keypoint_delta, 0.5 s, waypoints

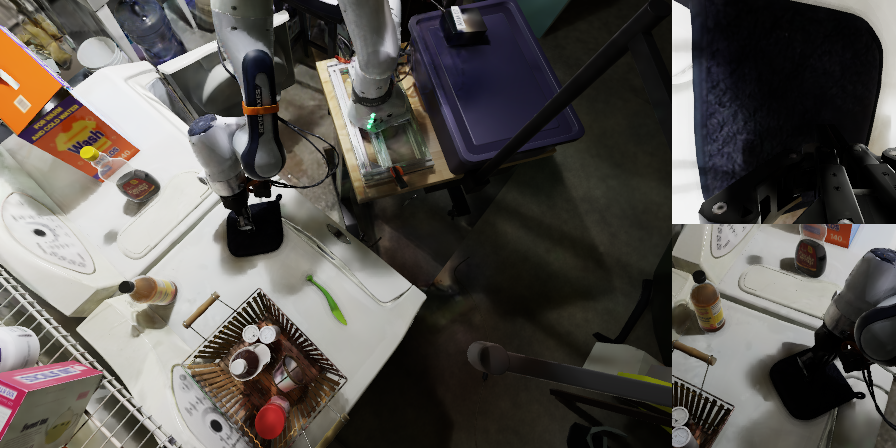R -253 897 244, 10 90 -42, 24 -43 -87, 0. Camera 930, 0 96 27, 100 0 0

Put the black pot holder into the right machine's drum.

R520520491500500498500500498
